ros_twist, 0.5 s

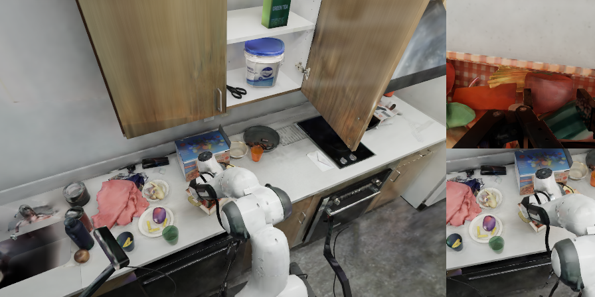R 579 -17 63, -2 -13 -99, -52 85 -10, 46. Camera -202 247 1251, 66 -26 -70, -36 -93 0

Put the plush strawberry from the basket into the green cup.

twist: {linear: {x: 0.001, y: -0.001, z: -0.003}, angular: {x: 0.00, y: 0.00, z: 0.00}}
gripper: {position: 0.046}
